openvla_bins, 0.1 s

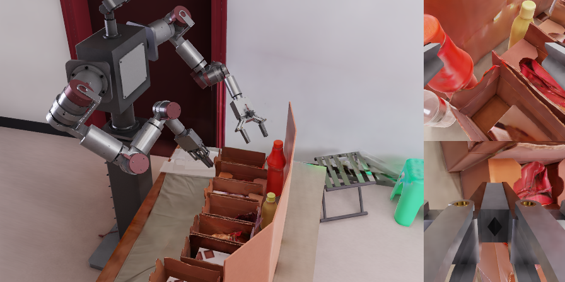R -10 99 1948, 55 65 53, 80 -22 -56, 0. L 200 -2 1935, 40 90 -17, -85 30 -45, 82. Camera 1393, 0 -83 -56

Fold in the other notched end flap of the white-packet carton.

123 128 112 128 128 128 0 128 128 128 128 128 128 254
